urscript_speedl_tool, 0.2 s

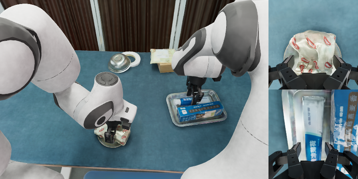R 252 778 588, -4 99 -14, 15 -13 -98, 53. L -90 792 423, 0 100 -1, -29 -1 -96, 85. Camera 819, -1 77 64, 100 2 0

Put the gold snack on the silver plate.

speedl(in_tool([0.000, 0.002, -0.048, 0.00, 0.00, 0.00]), a=5) # right
rq_move(95) # right
speedl(in_tool([0.001, 0.000, -0.056, -0.01, -0.01, -0.01]), a=5) # left
rq_move(1) # left
